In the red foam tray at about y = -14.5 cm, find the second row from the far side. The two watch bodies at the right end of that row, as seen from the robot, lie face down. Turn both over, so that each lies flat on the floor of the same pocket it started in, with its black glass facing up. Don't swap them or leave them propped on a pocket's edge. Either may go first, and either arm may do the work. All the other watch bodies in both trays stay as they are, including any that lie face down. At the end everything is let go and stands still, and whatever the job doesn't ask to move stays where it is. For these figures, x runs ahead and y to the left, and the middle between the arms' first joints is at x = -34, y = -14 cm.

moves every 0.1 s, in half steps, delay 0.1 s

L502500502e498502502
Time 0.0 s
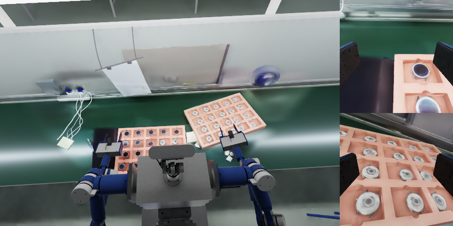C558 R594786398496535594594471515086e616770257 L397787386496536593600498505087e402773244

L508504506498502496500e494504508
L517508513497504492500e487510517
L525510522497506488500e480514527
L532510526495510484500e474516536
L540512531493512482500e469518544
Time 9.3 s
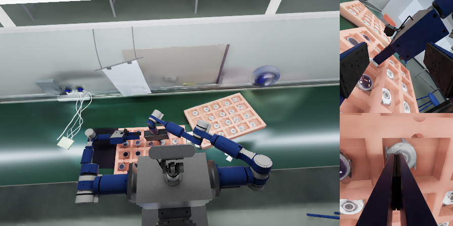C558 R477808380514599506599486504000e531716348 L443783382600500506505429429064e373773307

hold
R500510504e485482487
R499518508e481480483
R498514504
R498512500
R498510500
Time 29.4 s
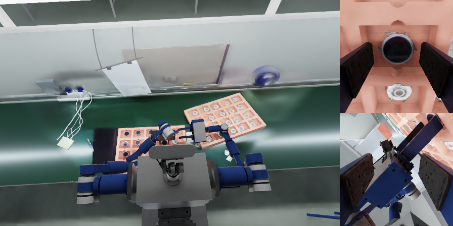C558 R508786385402514489518573434046e608777327 L483810380499600506600500504053e440766330

R488524497516488467482 L498478500507506486500
R488524495516486467486 L498478502512512473500
R488522495516486467482 L490484499512512469500
R488522497516488467485 L488484501514512469500
R488522497516488467481 L486486503514514469505
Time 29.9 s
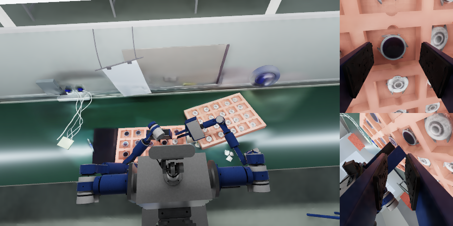C558 R505793384413545482547571448016e609771338 L483803381519597514598481495053e433771326

R488522497514486469485 L486486503514514469505
R488522497514486469500 L486486501514514469505
R488522497516488467500 L486484501514514469500
R488520495516488467500 L486484503514514469500
R486520495516486467500 L486484503514514469500
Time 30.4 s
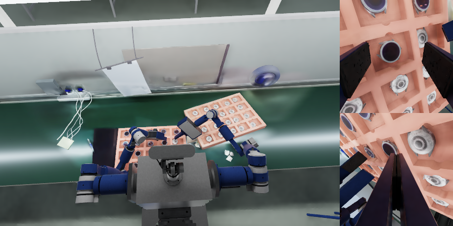C558 R503799383433572481573558464000e603763350 L480798382549584521587455478060e420779316

R490514499516486469500 L486484501512512469500
R494508500516486469500 L486484501512512469500
R496506500514488467500 L486484501514514469500
R496504500514488467500 L486484501514514469500
R498504500516486467500 L486484501512514469500
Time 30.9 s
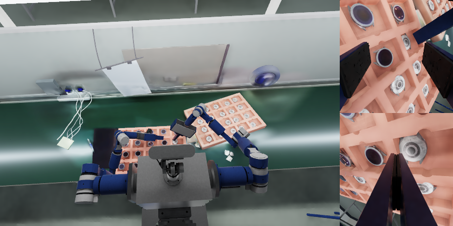C558 R501803382460590486591537480000e591754360 L476793383574563523566437460060e408783306

R498506500516486467500 L486482503512514467500
R496506500514488469500 L486482503512512469500
R496504500514488473500 L486484503512510471500
R496500500509492483500 L492488501507508480500
R498502502509492483500 L492488501507508482500
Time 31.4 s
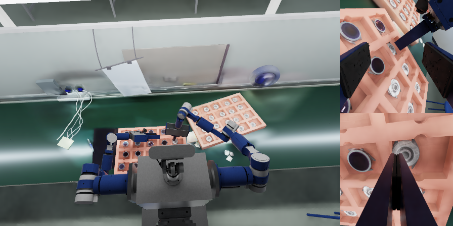C558 R500804382487599495599513494000e576744364 L472789383590538519542427446060e401783301

R500504502509492479500 L492486501509510481500
R496502498509492479500 L490488501507508480500
R498500500505496488500 L494492502505504488500
R498500500505496490500 L496494502505504490500
R500504500507494486500 L494490502505506486500
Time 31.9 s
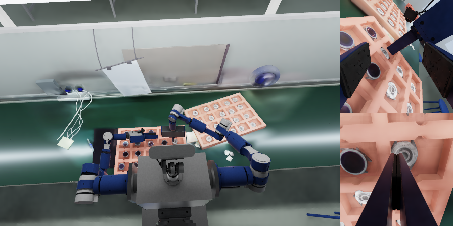C558 R500805382503600501600497499000e566739364 L471787384596523515528426438060e399783302

R498504498507492484500 L492490501505506484500
R500502500507494486500 L494490502507506486500
R498500500505496490500 L496494502505504490500
R500502500 L496494502503504490500
L496492500505504490500
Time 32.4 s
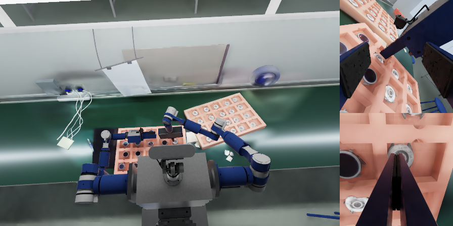C558 R500806382513599506599486504000e559736363 L469785384599511511516427434060e398782305

R500502500 L496492500505506490500
R498502502 L494492502505506488500
R498504500 L494492502505504488500
L496492502505504490500
R500504500 L498496502502502494500
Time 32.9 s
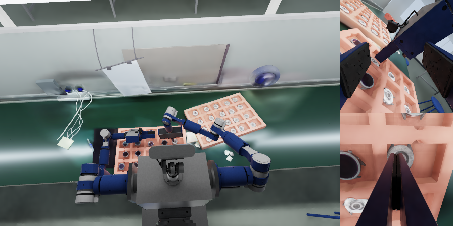C558 R500806383514599507599486504000e559736363 L468783384600502507506429430060e398781308

R500506502
R500508500
R500508500
R500506500
hold
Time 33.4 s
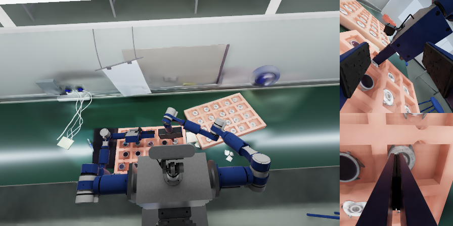C558 R500808383514599507599486504000e559736362 L467783384600500506505429429060e398781309

hold
hold
R500510500
R502520498
R502518498
R500514500
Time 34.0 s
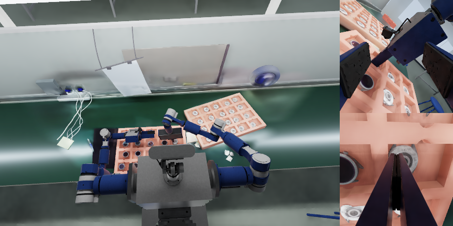C558 R500810382514599507599486504000e559737362 L467783384600500506505429429060e398781309

R500510500
R500508500
R502506500
R508504501
R508502501
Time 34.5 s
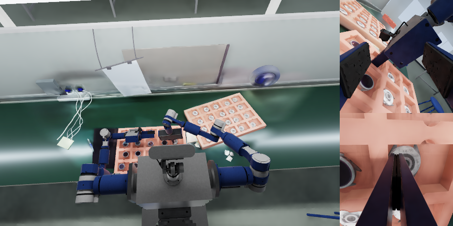C558 R500812382513599507599486504000e559738361 L467783384600500506505429429060e398781309

R510502501
R512502501
R512502501
R512502501
R514500501
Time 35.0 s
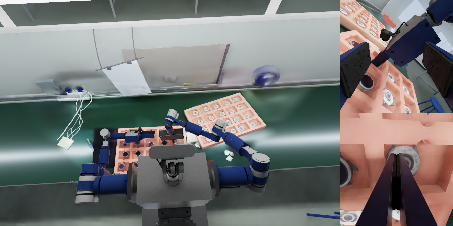C558 R501812383512599507599487505000e561739362 L467783384600500506505429429060e398781309

R514500501
R512502501
R512502501
R514502501
R514502501 L502500498
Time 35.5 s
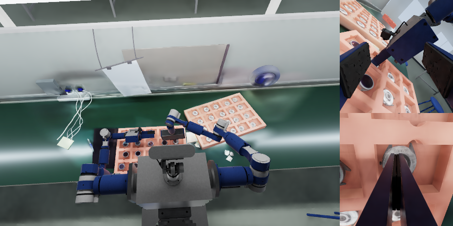C558 R504812383512599507599487505000e564740363 L467783384600500506505429429060e398781309

R514502501 L506500498
R514502501 L506500500
R514500501 L506500500
R514502501 L506500498
R514502501 L508500499
